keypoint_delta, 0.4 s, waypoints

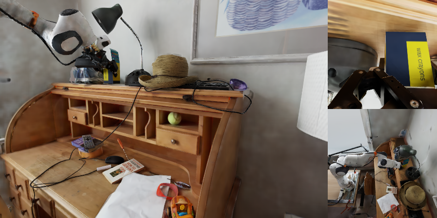R -297 -13 919, 21 68 71, -96 -1 29, 61. Camera 460, 0 19 98, 100 -1 0

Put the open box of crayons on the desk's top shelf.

R501501497461499513536500489
